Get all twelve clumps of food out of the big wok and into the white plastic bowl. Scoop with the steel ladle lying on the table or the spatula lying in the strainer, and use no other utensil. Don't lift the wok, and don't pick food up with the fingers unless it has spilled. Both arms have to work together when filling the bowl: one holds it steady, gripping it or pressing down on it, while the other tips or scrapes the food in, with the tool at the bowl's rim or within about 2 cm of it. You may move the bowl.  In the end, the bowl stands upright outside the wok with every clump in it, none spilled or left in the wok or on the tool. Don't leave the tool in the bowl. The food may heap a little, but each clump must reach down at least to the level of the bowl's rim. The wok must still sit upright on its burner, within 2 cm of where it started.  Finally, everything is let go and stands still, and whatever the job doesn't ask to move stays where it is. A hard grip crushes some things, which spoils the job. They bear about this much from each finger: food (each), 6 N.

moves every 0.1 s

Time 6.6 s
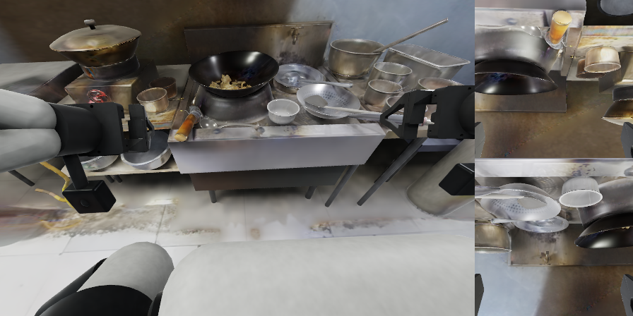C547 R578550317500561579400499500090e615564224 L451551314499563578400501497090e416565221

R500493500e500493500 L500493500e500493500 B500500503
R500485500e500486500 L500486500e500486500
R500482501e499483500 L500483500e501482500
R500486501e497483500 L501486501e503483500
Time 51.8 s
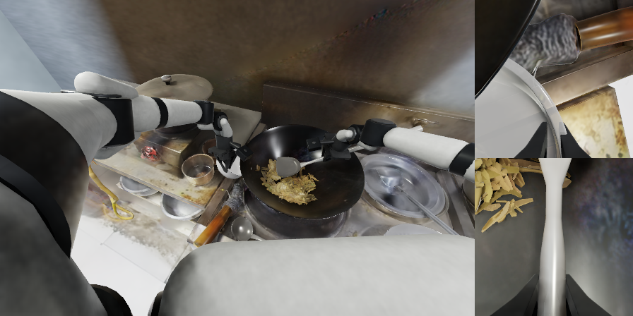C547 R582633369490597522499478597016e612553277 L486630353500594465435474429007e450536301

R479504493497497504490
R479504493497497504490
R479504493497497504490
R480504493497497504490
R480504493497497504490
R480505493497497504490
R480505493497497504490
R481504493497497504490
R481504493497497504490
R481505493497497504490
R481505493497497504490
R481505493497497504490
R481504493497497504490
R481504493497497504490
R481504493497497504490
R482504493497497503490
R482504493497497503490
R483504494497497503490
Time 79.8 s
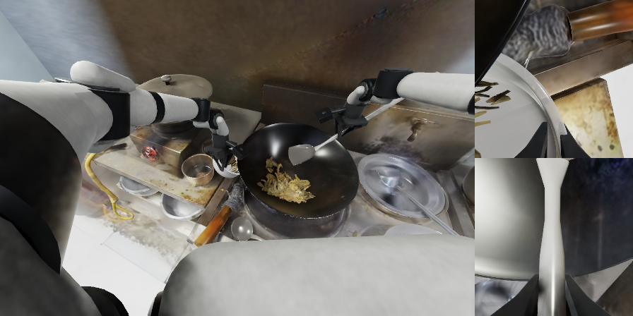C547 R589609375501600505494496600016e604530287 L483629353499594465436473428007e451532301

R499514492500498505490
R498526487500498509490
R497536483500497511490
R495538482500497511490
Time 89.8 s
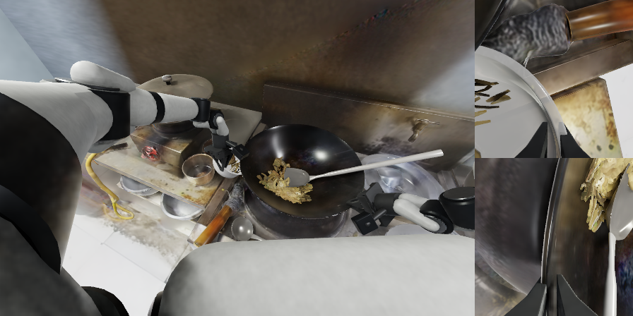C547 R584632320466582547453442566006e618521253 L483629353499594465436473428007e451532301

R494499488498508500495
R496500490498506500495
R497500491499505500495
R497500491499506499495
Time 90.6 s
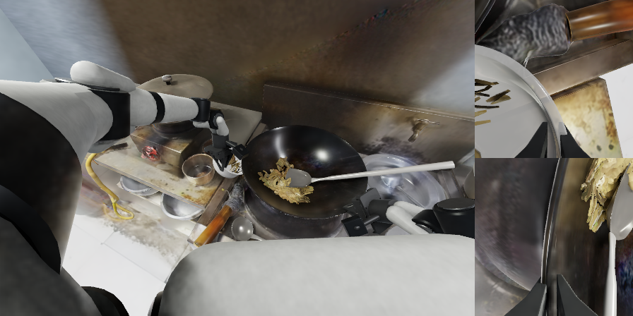C547 R580631316473582550461443573006e618520251 L483629353499594465436473428007e451532301

R501500495499503500495
R502499496
R503499497
R503500497
R503500497
R503499497
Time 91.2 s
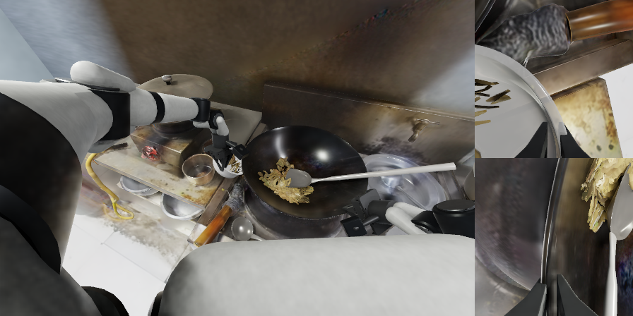C547 R580631315474583550462444573006e618520251 L483629353499594465436473428007e451532301

R503499497
R502500499
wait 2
R502499500
R502499501
R503499501500502499495
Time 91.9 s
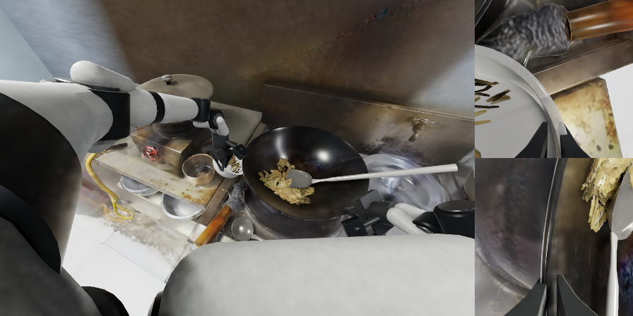C547 R580632314474583549463444574006e618519250 L483629353499594465436473428007e451532301

R505499502500503499494
R505499502500503499494
R505499503
R505499503
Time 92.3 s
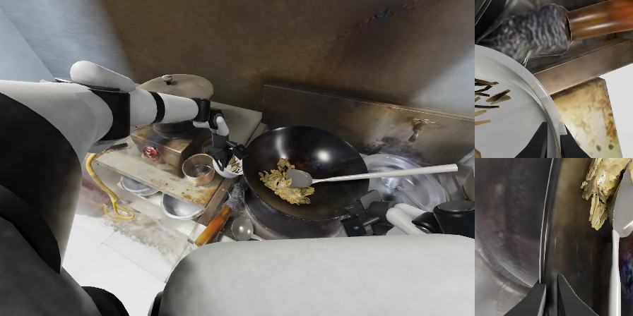C547 R579632316475583550465444575007e617519251 L482629354499594465436473428007e450532302

R505499502
R505499502501501499514
R505499503501501499512
R503499502501500499510
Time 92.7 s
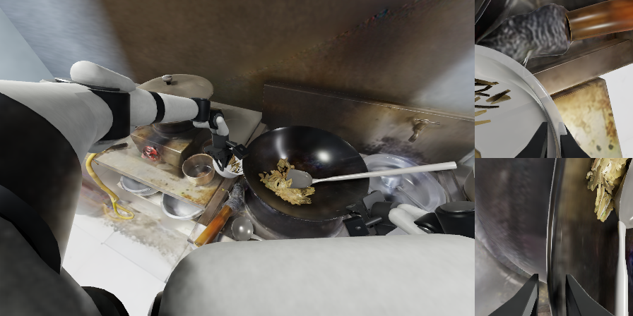C547 R583632314478584550465445576018e618519250 L483629353499594465436473428007e451532301

R494497503
R493497502
R493497502
R495498502501499501517
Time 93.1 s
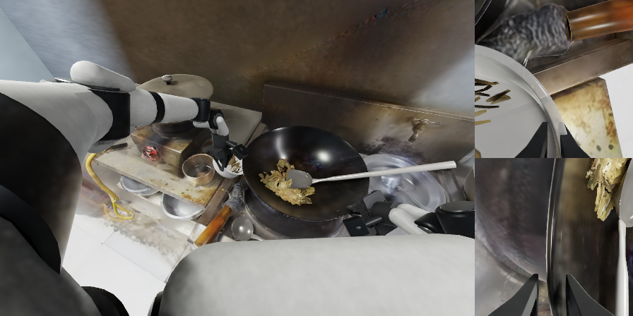C547 R583632315478584550465445576021e618519250 L483629353499594465436473428007e451532301

R496498501501500501517
R497498501500500501510
R498498501
hold
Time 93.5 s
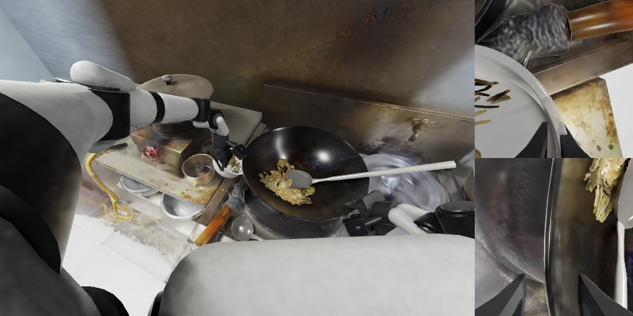C547 R583632315477584550465445576034e617519250 L483629353499594465436473428007e451532301

hold
R500496497
R501492495
R504481491
R508472490
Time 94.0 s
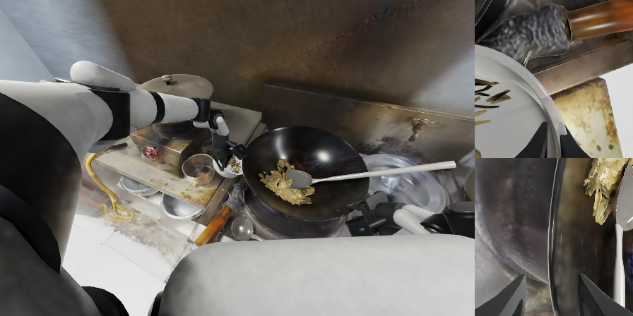C547 R582628312476584549466446577034e616515247 L483629353499594465436473428007e451532301

R510461498
R510456505
R510467514496505501500
R512479520493510502500
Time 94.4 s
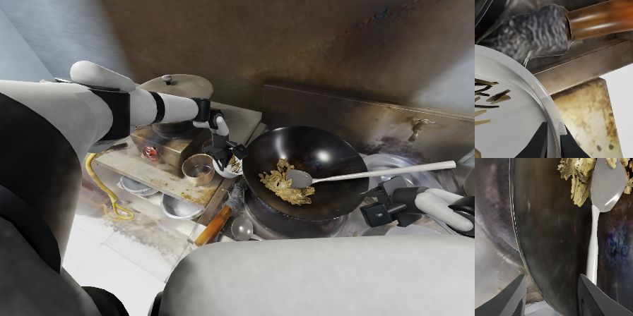C547 R586614314477585547470448580034e612505241 L483629353499594465436473428007e451532301

R511495523490512504500e505507502
R510505523489513505500e509514510
R509507527489514505505
R506507527488514505505
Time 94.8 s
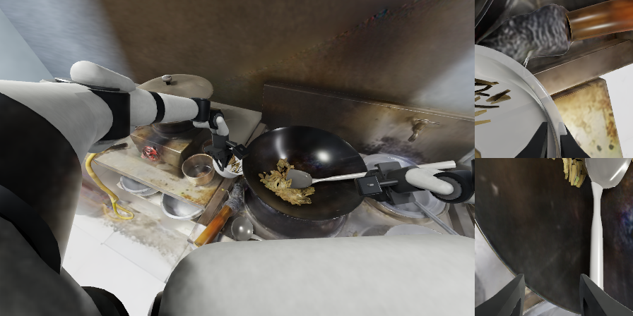C547 R589616324480591537490460591037e615509245 L483629353499594465436473428007e451532301

R508511524487514506505
R510510525488514505500
R508510524488514505500
R506510523487514506500
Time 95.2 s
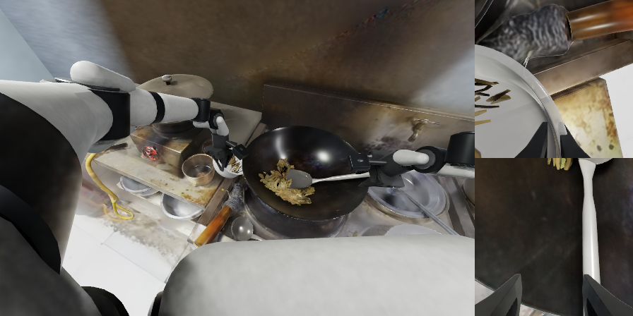C547 R593619334480595526511476597040e617517253 L483629353499594465436473428007e451532301

R507511523487515506500
R507512523487515506500
R503516520489512506505
R500517516492508505505
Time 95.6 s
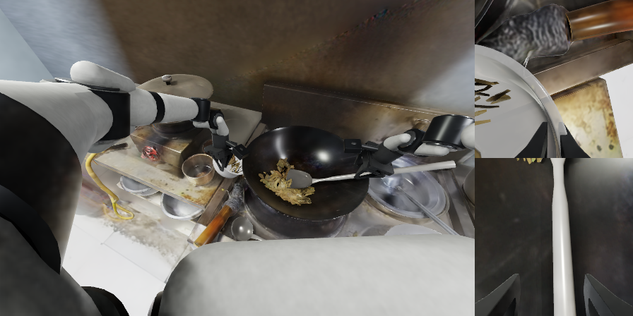C547 R596623344477596515530492595042e618525262 L483629353499594465436473428007e451532301

R498514507494505503500
R498513503497502501500
R499512503
R499512503
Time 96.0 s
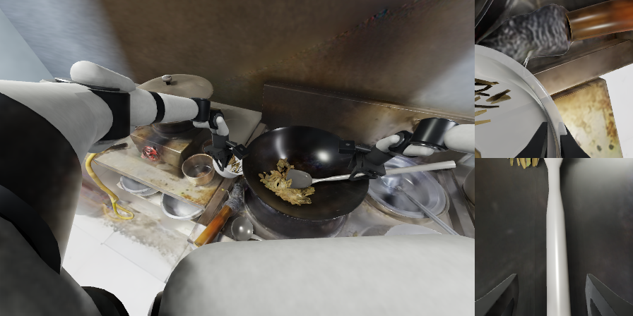C547 R595628346476596512532496595044e617530266 L483629353499594465436473428007e451532301

R499510503
R499508504499501500500
R501506502
R501506502
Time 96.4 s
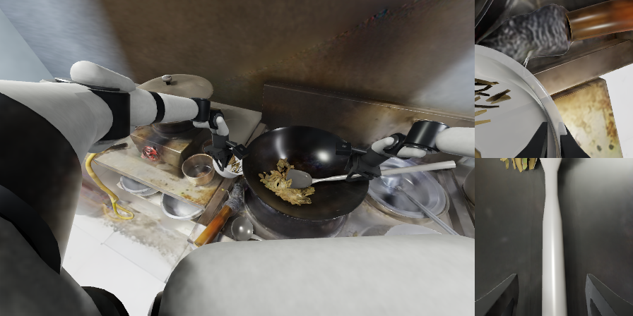C547 R594631347476596511533497594044e617533268 L483629353499594465436473428007e451532301

R501507502
R501508502
R500505501
R502502501e502505498
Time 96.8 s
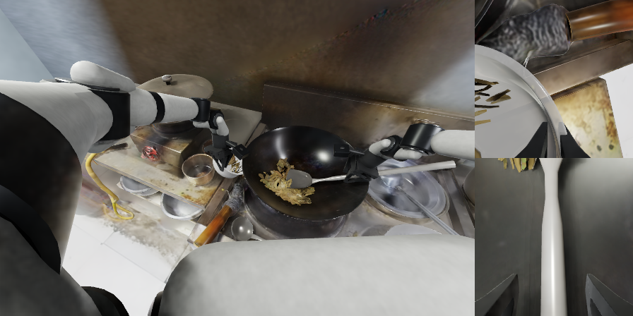C547 R594633348476596512533497594044e617534269 L483629353499594465436473428007e451532301

R502500501e502504498
R499502496
R502504493
R503502495
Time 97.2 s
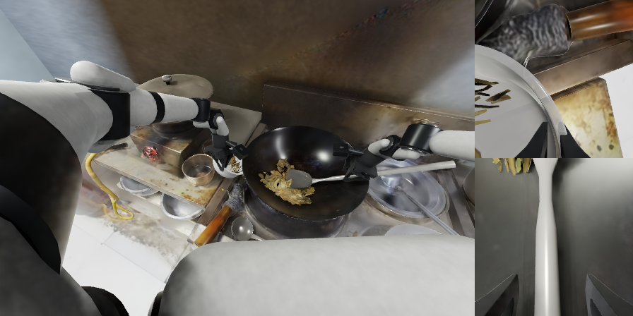C547 R593633348476596512533497594044e617536269 L483629353499594465436473428007e451532301

R502499499
hold
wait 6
R499502500
R498504501501499500500
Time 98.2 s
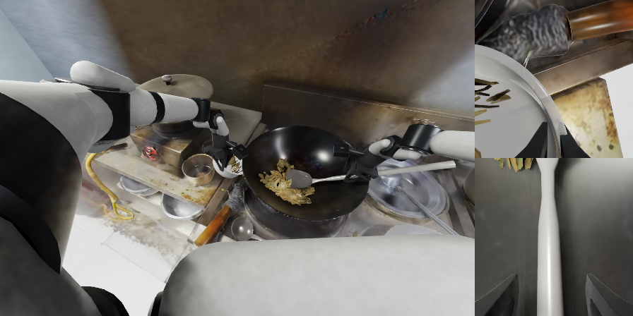C547 R594634347476596511533497594044e617536269 L483629353499594465436473428007e451532301

R495508502501498499500
R493511503501497498500
R490513504502497498500
R491514504502497498500
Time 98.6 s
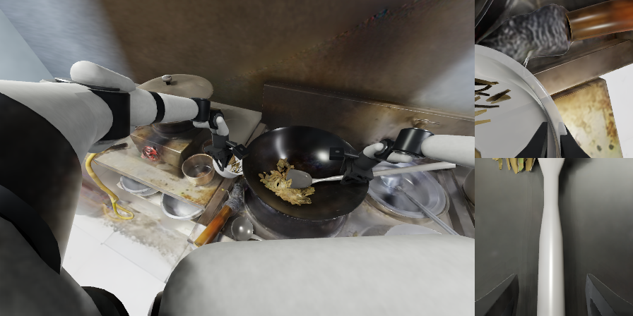C547 R592638348478597511529496596044e617538270 L483629353499594465436473428007e451532301

R495512503
R496508502
R498503502
R499501502
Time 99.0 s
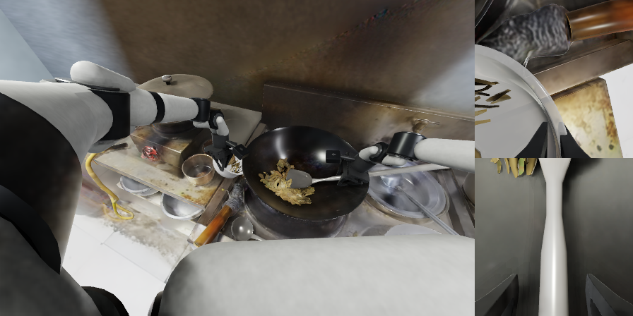C547 R591640348478597511528496596044e616541271 L483629353499594465436473428007e451532301

R500501502
R499501502
R499501502
R499501501501499500460
R500500500501499500460
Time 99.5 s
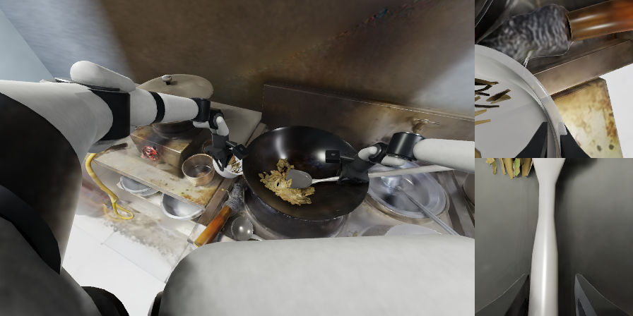C547 R591640349479597512528494596023e616541271 L483629353499594465436473428007e451532301

R500500499500500500471
R500500498499500500485
R500500498499500500485
R500500499499500500485
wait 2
R501497499
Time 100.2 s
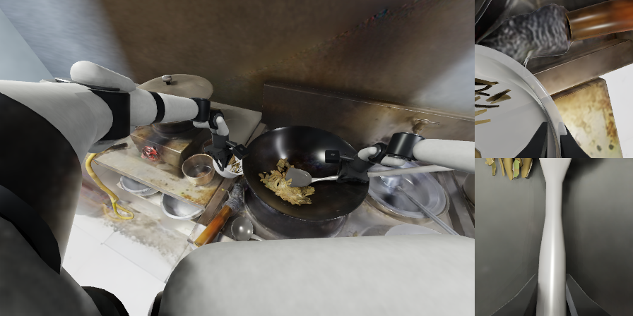C547 R591640349479597512528494596016e616541271 L483629353499594465436473428007e451532301

R501494499
R503484501500499500490
R505476501
R512465505501497500490
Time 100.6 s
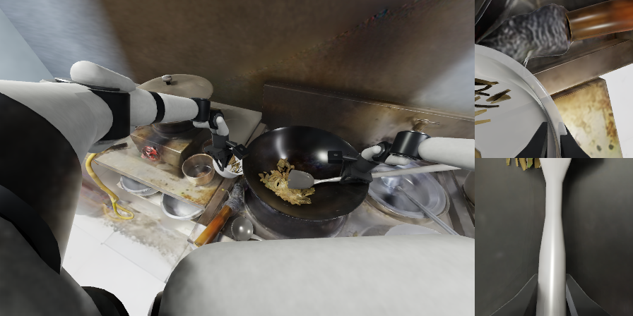C547 R593638346479597508527497596016e617538270 L483629353499594465436473428007e451532301

R514455511503494500490
R517453519504492500490
R520456523503492500490
R523465526503493499490
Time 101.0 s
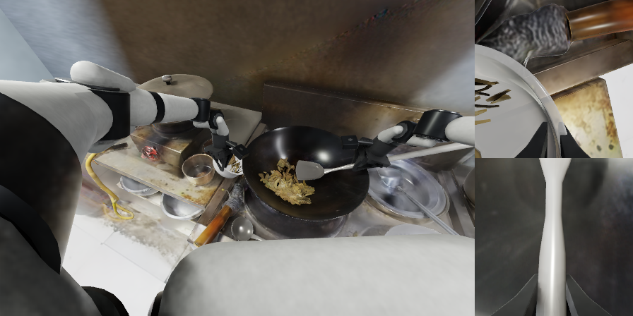C547 R598625350477597507519497598016e617532268 L483629353499594465436473428007e451532301

R522471528503492499490e501506506
R511479522502494500490e501508505
R501490512501496501490
R498498504500497502490
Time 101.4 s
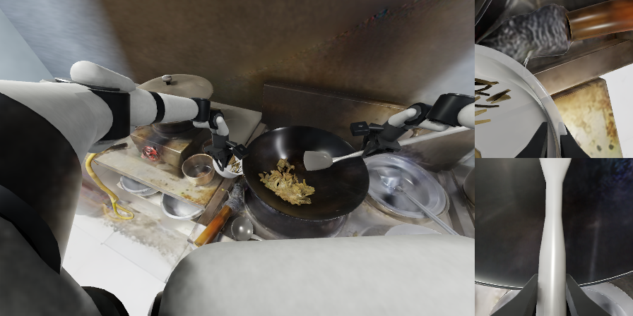C547 R606617358478597507512495599016e617533270 L483629353499594465436473428007e451532301

R500495506
R501492507
R498491507
R497492506
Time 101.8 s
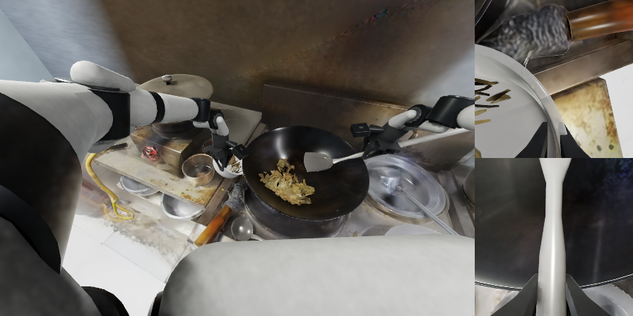C547 R606618358477597507512496599016e617534270 L483629353499594465436473428007e451532301

R497492506
R497492506
R497492506
R498494505
R499495503
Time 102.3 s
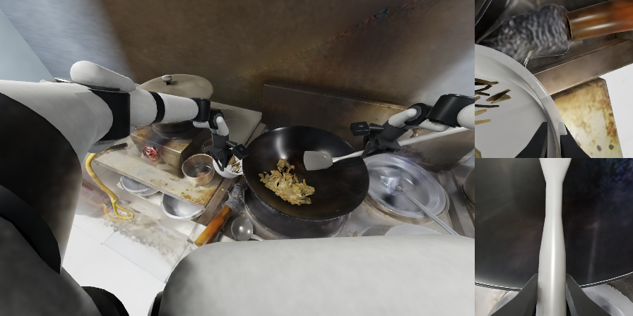C547 R606617358477597507512495599016e617534270 L483629353499594465436473428007e451532301

R499496502
R500497502
R501498501
hold
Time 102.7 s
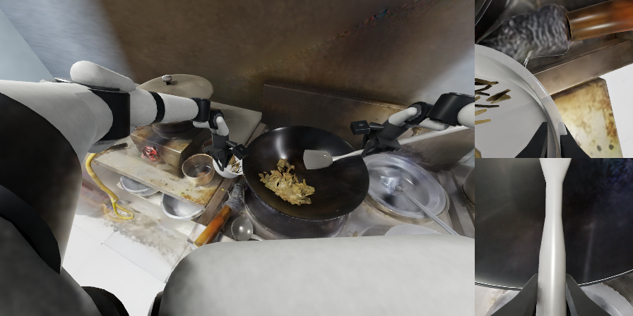C547 R606616359477597508511495599016e617534270 L483629353499594465436473428007e451532301

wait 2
R499498500500499497490 L502500498
R498497500501499494490 L504502497501500501494
R494494500502499489490 L506503495
R493492501504499485490 L507501496501501501494
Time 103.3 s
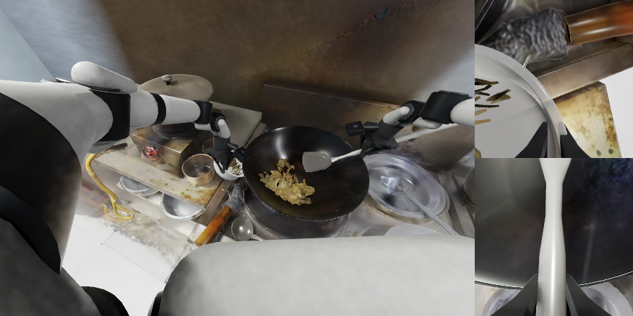C547 R604616359488599508508493599016e617533270 L484630351498594466436472428007e451532301

R492490502506499483490 L505499499
R491490502506500482490 L503499500
R488491502506499481490 L502499501
R486493502505499482490
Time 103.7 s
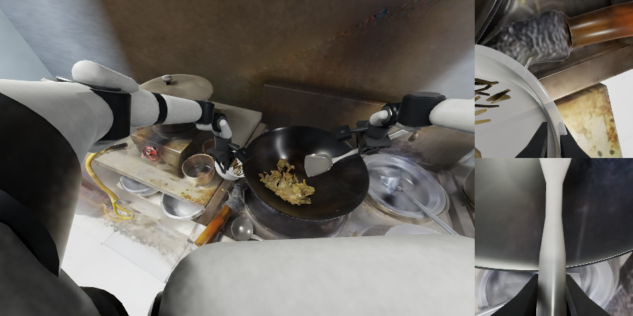C547 R602612358515598516504483598016e616531270 L485630351498594466436473428007e451532301

R482500502504498485490
R483505501503499487490
R490514502502500492490e497519509
R493518503501500497490e498520507
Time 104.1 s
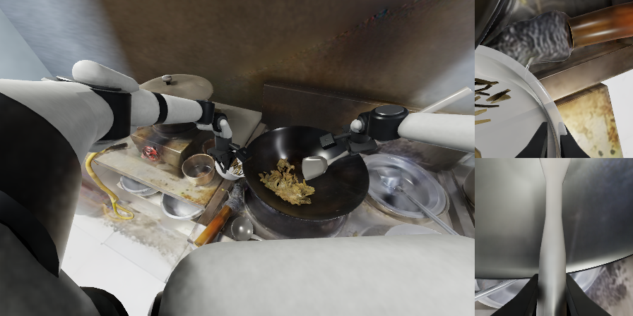C547 R596614360529593521499478597016e614535274 L485630351498594466436473428007e451532301

R498519501501500498490
R497519498499501498490
R499516499
R497512500500501498490
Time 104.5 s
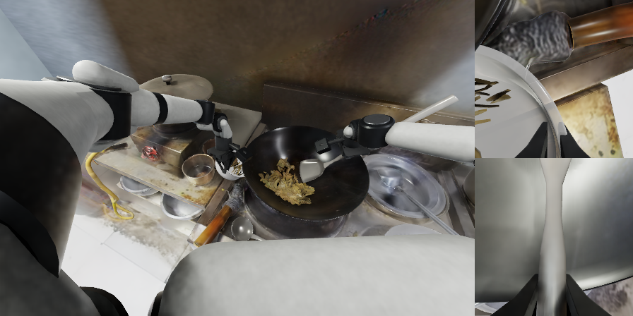C547 R595620360531593521499478597016e613540276 L485630351498594466436473428007e451532301

R499508499
R498507498499500500490
R498508499498500502490
R498509499
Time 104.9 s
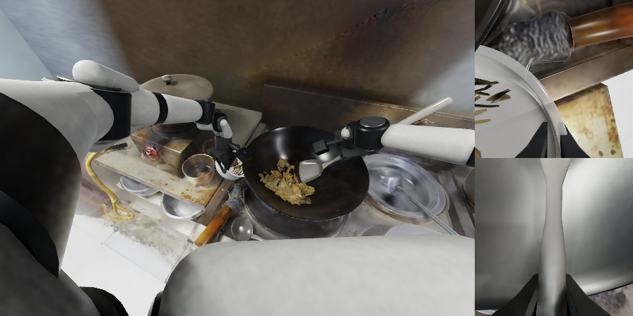C547 R595621361532592522499478597016e613541277 L485630351498594466436473428007e451532301

R497508499499500503490
R497510498499500504490
R499507499
R501504500
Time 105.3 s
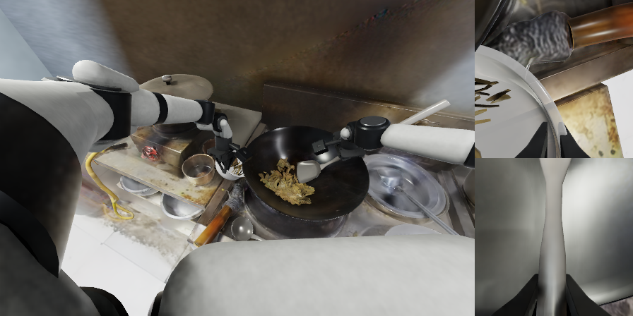C547 R594623361528594520500479598016e613542277 L485630351498594466436473428007e451532301

R501503499
R501503499
R501503499
R500503499
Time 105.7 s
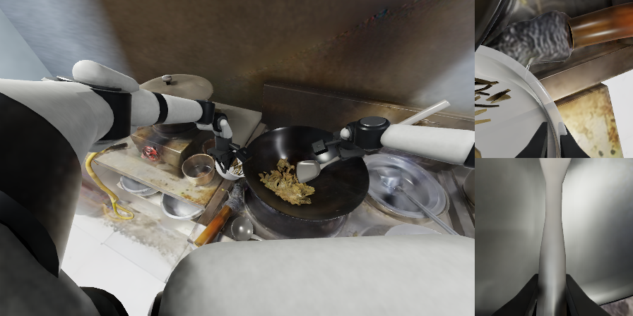C547 R594623361528594521499478598016e613542277 L485630351498594466436473428007e451532301

R500503498
R501502498
R501502498
R500501499
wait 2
R500501499
R499503499
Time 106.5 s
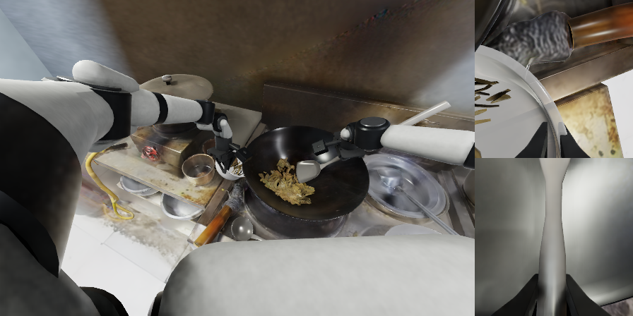C547 R594623361528594521500478598016e613543277 L485630351498594466436473428007e451532301

R495506498499501502490
R492508498499502504490
R488510497499502505490
R488508497500502505490
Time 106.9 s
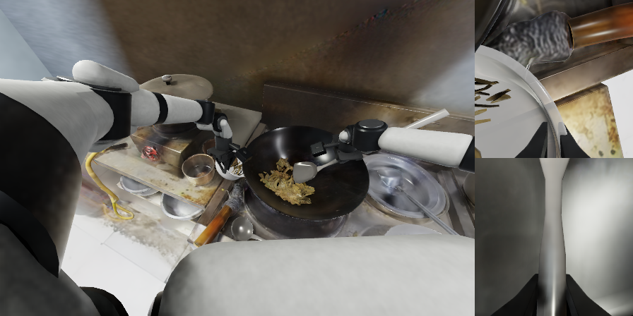C547 R592626360525595519503480598016e613544277 L485630351498594466436473428007e451532301

R490505498500502504490
R492504498500501504490
R490504498501501505490
R490504498501501505490
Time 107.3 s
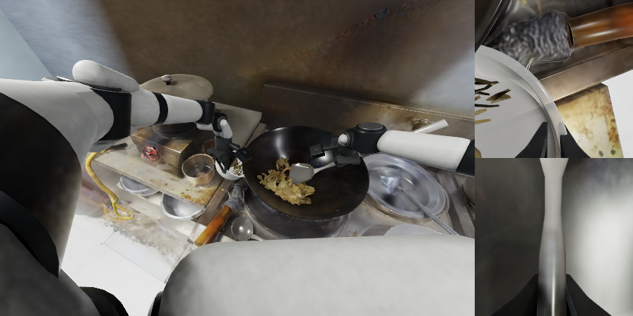C547 R590630359520596518508480598016e613546276 L485630351498594466436473428007e451532301

R492501499501500503490
R494499501501500502490
R494499501501500503490
R495498501
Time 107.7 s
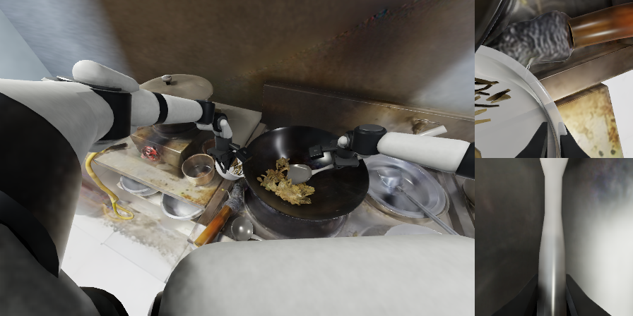C547 R589631358517597517510481598016e613547276 L485630351498594466436473428007e451532301

R496497502
R496496503
R496496502
R496496502
R496496503
R496496503
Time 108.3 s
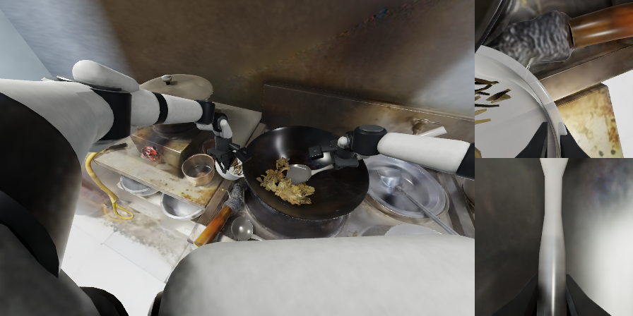C547 R589631358517597517510481598016e613547276 L485630351498594466436473428007e451532301

R498496502
R498497502
R499498501
hold
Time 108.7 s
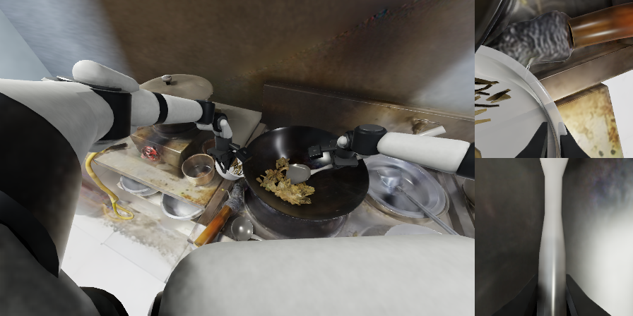C547 R588631358516597518509481598016e613547276 L485630351498594466436473428007e451532301

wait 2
R500500500500501499490
R498504500501501501490
R495509499501500504490
R495511500501499507490
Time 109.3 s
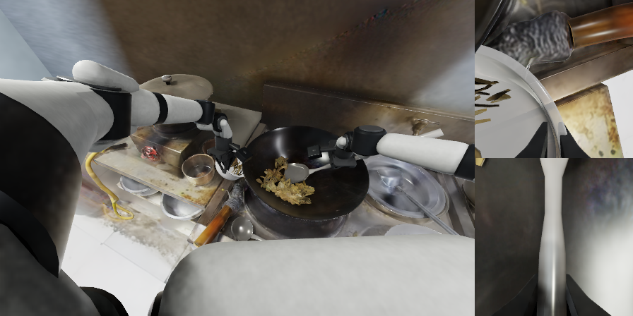C547 R587632359512597519510479597016e613549276 L485630351498594466436473428007e451532301

R495513498500499509490
R499509498500500505490
R499508499500499504490
R498509500500499506490
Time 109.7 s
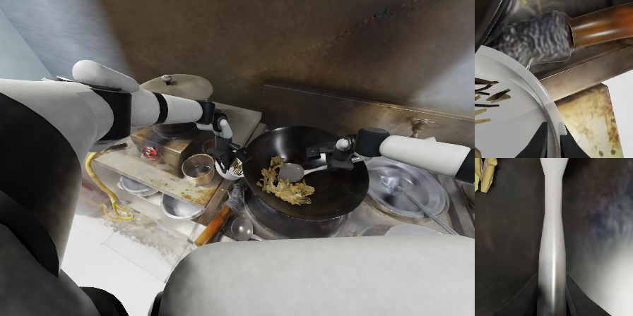C547 R583635359502598520510479597016e614550275 L485630351498594466436473428007e451532301

R497509499499499506490
R498508499499500505490
R497507499499500505490
R497507500499499505490
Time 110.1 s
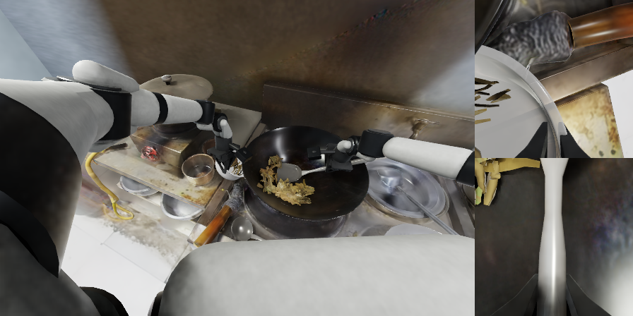C547 R583638359495598519511481598016e614552274 L485630351498594466436473428007e451532301

R497506500500499503490
R497504499500500503490
R498503499
hold
